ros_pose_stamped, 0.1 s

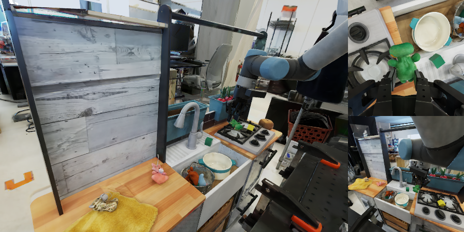R 682 -229 123, 4 12 -99, 27 96 13, 30. Camera 327 458 429, 68 -61 -40, -64 -77 9
pose: {position: {x: 0.6822, y: -0.2294, z: 0.1230}, orientation: {x: 0.135, y: 0.989, z: 0.063, w: 0.013}}
gripper: {position: 0.0301}

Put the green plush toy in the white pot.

pose: {position: {x: 0.6636, y: -0.2127, z: 0.1466}, orientation: {x: 0.197, y: 0.976, z: 0.093, w: 0.024}}
gripper: {position: 0.0000}
